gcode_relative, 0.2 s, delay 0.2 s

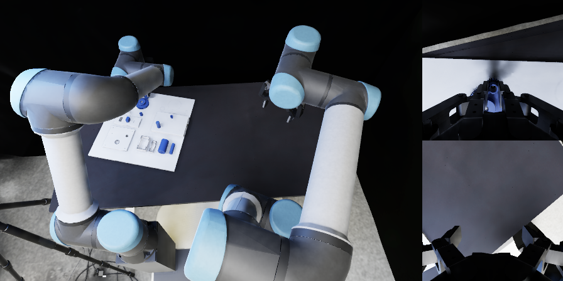R 323 -254 313, 0 0 -100, -69 -73 0, 85. L 659 253 47, 1 0 -100, -22 -97 0, 14. Camera -166 -8 1007, 49 -3 -87, -6 -100 0

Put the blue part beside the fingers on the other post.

T1 G91 G1 X0.0 Y0.0 Z0.0 A0.0 B0.0 C0.0 S85.0
T2 G91 G1 X0.3 Y0.0 Z-1.3 A0.0 B0.0 C0.0 S0.5
